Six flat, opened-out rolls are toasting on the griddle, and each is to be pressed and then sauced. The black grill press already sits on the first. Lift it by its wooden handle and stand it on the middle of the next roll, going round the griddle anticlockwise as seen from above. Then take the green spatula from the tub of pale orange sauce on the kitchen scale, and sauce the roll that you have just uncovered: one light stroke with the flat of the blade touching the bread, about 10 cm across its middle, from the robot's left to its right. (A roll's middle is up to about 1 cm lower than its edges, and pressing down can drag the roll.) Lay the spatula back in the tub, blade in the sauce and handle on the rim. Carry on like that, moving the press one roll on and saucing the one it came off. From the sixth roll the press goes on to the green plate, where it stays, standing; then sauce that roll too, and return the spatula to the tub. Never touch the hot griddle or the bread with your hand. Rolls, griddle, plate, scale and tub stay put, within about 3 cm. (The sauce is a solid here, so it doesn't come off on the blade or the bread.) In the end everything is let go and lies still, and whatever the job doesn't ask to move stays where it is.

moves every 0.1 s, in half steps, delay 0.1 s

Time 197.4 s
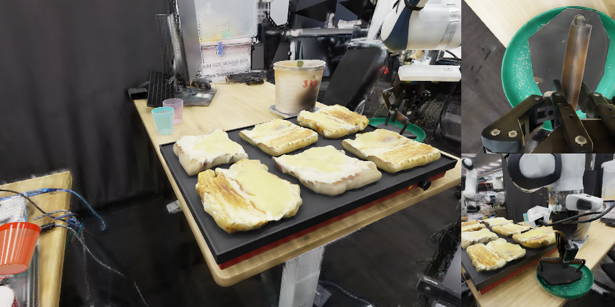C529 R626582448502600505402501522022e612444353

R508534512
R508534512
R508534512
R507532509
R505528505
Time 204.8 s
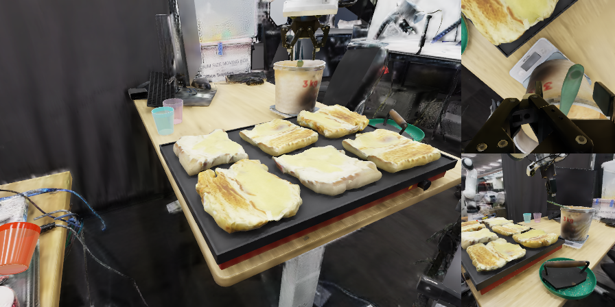C529 R553542474509598520403504524061e591452350

R490538525503500509488
R484520520503500509494
R481504515504500511489
R482498513504500511494
R482498511502500511487
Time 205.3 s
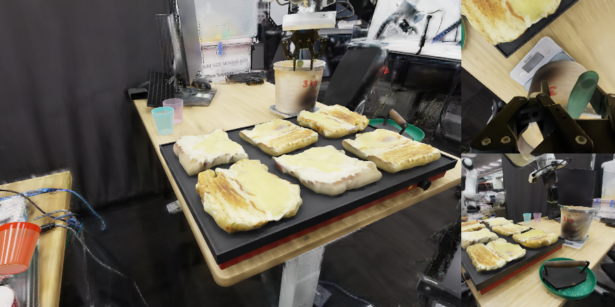C529 R554546475510597521403505524044e590455352

R484500509502500511493
R486502508500500510486
R493502507501498506492
R497502504499498504486
R498500502500498502493
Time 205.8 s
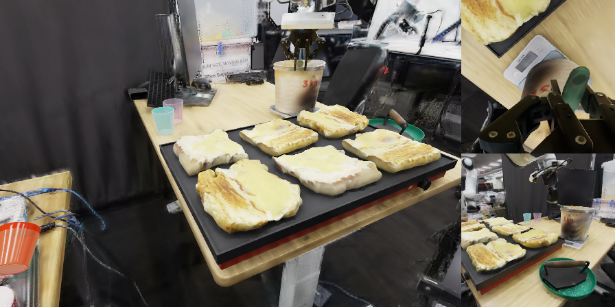C529 R552546477506597522403500525027e590455353

R498500500500498500495
hold
hold
hold
hold
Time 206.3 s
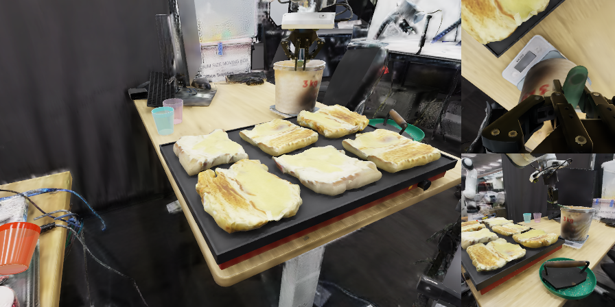C529 R552546477505597522403500524022e590455352

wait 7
R500476500504500499500
R502452500509500497500
R504410499515500494500
R511376496519500493500
R536366468515492494500
R561372437509484495500
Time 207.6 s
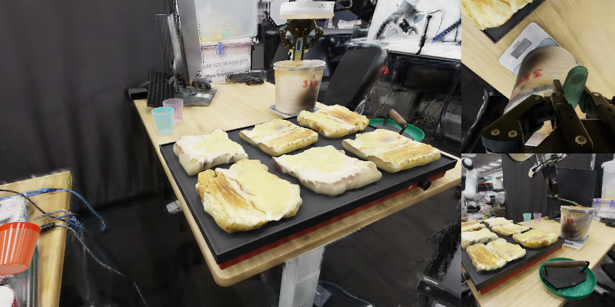C529 R550533479506595531402499521022e593450348

R592406404503460496500
R610436381499438496500
R619466364497422495500
R621486352496412497500
R615502347496408497500
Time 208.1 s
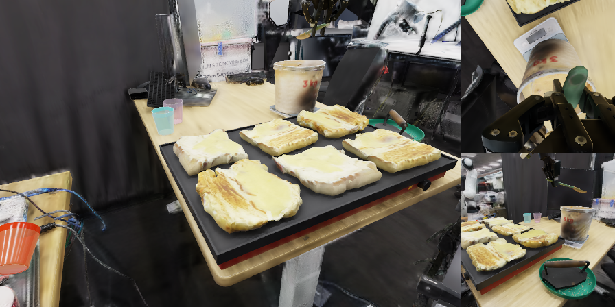C529 R566519467498594533401503486022e607436335

R608510344498406500500
R600520345498406502500
R593526348497406504500
R590534353499406504500
R589540359499406504500
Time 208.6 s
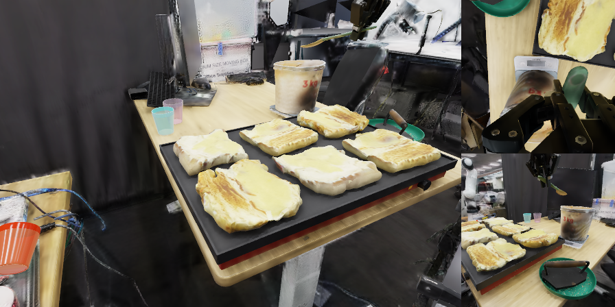C529 R586522446484596524426504433022e626426320

R588550363499408504500
R586556365497408504500
R580566366495406503500
R575570371495406503500
R568578376495406503500
